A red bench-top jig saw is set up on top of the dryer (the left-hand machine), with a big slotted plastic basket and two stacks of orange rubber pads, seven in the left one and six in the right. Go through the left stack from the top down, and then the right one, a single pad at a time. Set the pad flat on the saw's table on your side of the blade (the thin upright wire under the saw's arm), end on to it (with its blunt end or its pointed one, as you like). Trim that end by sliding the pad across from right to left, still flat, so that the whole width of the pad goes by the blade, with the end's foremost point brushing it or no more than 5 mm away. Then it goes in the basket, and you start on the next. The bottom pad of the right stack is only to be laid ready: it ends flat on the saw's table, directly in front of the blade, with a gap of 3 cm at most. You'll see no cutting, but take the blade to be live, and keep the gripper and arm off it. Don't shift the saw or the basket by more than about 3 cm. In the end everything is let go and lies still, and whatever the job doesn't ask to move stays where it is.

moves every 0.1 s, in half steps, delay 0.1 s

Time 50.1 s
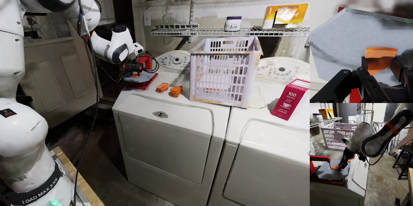C531 R465592492507585552401500513043e427485363

R442504517498492501490
R442504517498492501490
R442504517498492501490
R456506515
R487506504
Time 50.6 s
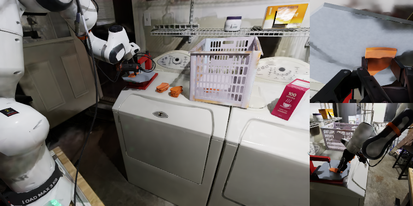C531 R459592493506585553400500510043e425485363

R516506498
R529506494
R524504495
R512504499
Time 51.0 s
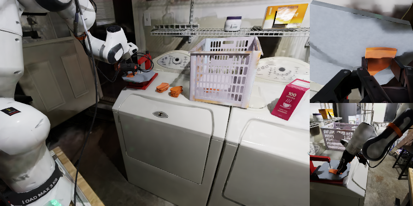C531 R457592494505585553400500509043e424485364

R506504500
R504504501
R504504501
R502504501
R502504501
